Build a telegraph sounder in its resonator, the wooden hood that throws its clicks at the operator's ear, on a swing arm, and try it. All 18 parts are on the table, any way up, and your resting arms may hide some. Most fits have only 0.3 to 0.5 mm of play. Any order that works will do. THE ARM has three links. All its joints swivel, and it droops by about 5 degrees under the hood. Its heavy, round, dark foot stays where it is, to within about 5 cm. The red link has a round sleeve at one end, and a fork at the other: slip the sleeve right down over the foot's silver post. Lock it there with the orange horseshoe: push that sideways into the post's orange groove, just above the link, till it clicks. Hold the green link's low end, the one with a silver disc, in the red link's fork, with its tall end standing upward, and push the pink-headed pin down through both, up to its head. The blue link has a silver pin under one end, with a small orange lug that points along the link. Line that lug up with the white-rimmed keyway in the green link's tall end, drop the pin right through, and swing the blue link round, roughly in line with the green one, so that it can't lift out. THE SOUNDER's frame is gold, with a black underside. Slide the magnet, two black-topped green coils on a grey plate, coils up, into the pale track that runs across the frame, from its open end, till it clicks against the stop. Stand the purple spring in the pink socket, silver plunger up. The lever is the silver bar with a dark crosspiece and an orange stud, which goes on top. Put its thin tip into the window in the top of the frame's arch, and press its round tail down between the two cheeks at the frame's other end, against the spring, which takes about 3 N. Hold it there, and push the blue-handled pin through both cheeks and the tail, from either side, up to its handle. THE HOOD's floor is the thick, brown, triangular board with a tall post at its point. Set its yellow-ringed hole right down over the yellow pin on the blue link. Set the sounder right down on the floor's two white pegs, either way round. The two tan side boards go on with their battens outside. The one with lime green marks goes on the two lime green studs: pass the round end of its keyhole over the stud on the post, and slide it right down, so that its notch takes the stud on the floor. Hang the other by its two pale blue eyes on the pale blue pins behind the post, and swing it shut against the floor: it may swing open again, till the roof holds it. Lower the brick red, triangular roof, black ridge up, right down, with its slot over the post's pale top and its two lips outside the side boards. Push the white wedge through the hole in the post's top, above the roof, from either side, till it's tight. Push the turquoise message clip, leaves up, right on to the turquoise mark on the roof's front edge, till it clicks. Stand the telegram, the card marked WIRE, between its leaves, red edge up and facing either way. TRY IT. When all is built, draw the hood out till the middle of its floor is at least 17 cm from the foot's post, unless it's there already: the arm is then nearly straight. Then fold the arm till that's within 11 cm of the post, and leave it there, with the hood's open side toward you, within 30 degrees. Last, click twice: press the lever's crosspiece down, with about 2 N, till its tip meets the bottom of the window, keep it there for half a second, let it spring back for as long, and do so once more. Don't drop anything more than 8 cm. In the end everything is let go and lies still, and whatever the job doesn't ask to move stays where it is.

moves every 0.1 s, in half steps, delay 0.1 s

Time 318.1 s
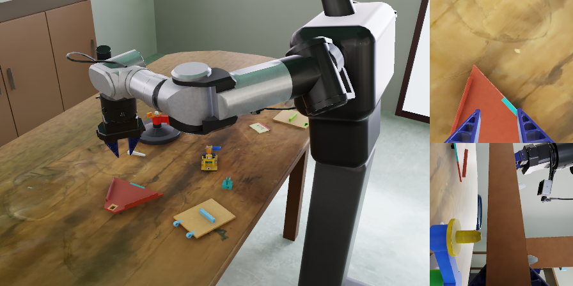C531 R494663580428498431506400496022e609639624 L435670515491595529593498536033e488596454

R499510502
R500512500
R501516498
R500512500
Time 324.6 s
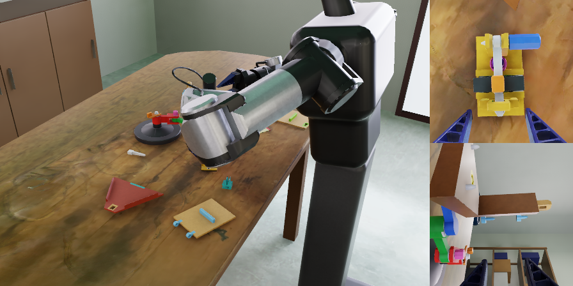C531 R501658599428498431506400497033e613635628 L495688538501587550600500498047e497609442

L500512506
L498512506
L500514506
L500512506
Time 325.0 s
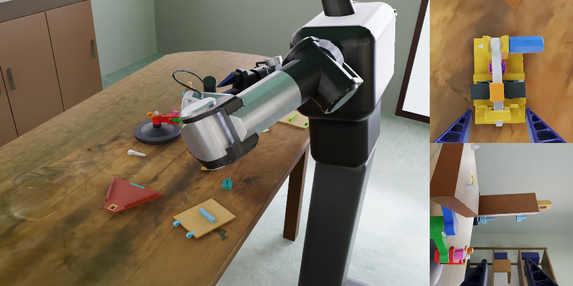C531 R501658599428498431506400497033e613635628 L495691539501587550600500498047e497611443

L499506502
hold
L500500500500498500460
L500500500500498500460
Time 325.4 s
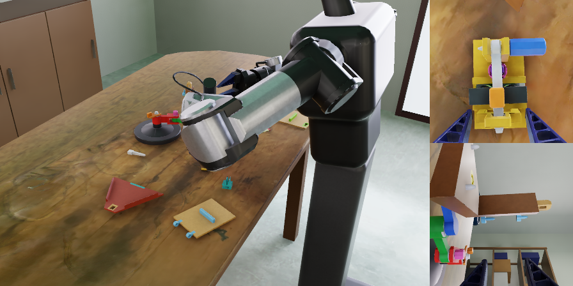C531 R501658599428498431506400497033e613635628 L495692540501587550600500498034e496612444

L500500500500500500467
L500500500500500500467
L500500500500500500467
hold
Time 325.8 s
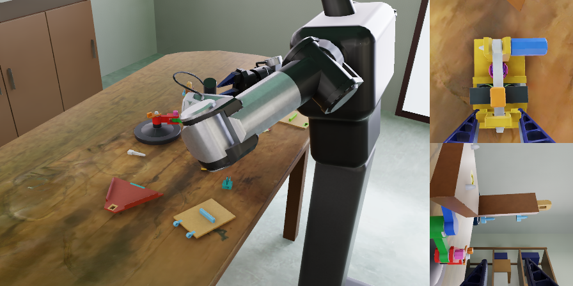C531 R501658599428498431506400497033e613635628 L495692540501587550600500498034e496610443

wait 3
L500478500
L500458500
L497432491503506503490
L496422478503514503490
L495414467503520503490
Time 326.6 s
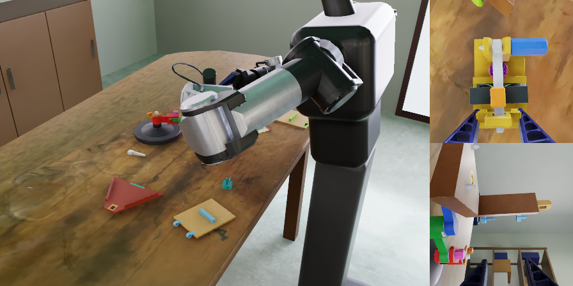C531 R501658599428498431506400497033e613635628 L496681536504587549600499494034e497602440

L495410461505524506490
L492408483505526506490
L494406507505526504490
L492434541505522504490
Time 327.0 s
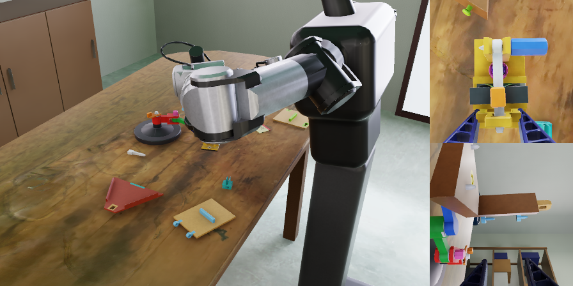C531 R501658599428498431506400497033e613635628 L496662531513586550597500474034e497591437

L489464564505518506490
L498478568505516504490
L495484565503508503490e468540559
L496490570e469540568
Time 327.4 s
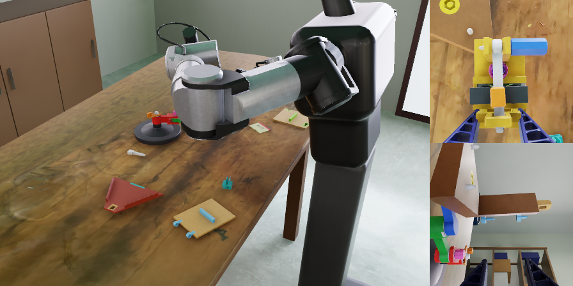C531 R501658599428498431506400497033e613635628 L495658544516586549593503465034e492595446

L498490568
L496492562
L499494554
L498494548
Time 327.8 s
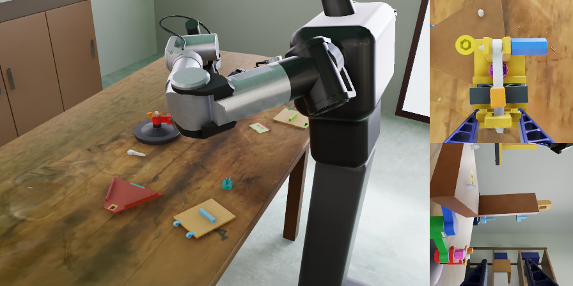C531 R501658599428498431506400497033e613635628 L495657556516585550593504464034e487600458

L497494537
L497494530
L498496520
L498502514
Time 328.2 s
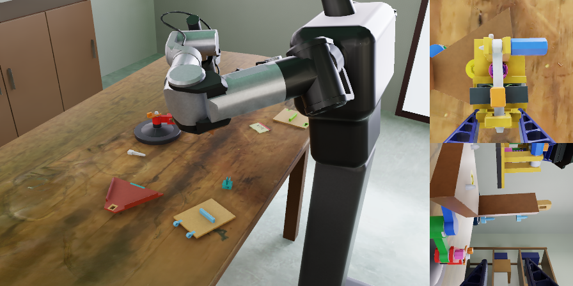C531 R501658599428498431506400497033e613635628 L495656562516585550593504464034e486602464

L497506512
L498508514
L500506515
L500506515
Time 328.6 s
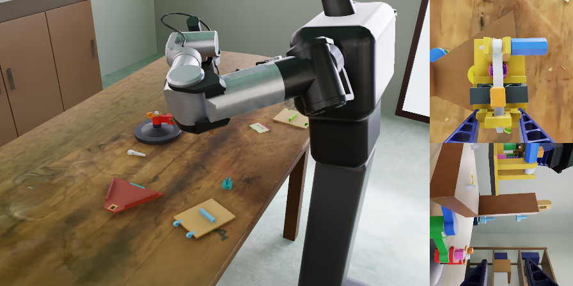C531 R501658599428498431506400497033e613635628 L495658564516585550593504464034e486603466

L498506514
L499502510
L500498506
L498496506
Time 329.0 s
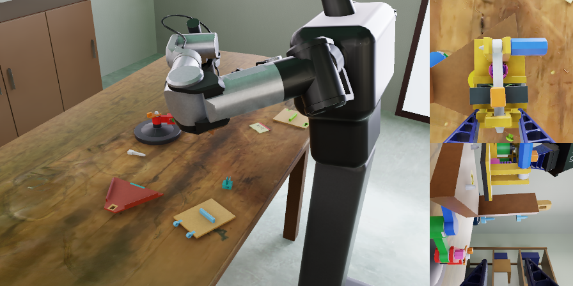C531 R501658599428498431506400497033e613635628 L495660565516585550593504464034e486604468

L499496504
L499496504
L499498502
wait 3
L505500504499492502490
L509502505498484506490
L512504502499488504490
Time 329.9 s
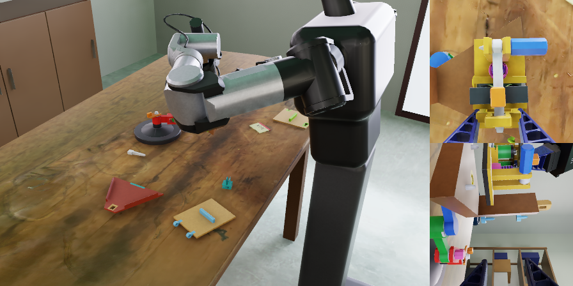C531 R501658599428498431506400497033e613635628 L495659567510586551596506471034e486603468

L509510498
L502514499
L502512499
L502512501
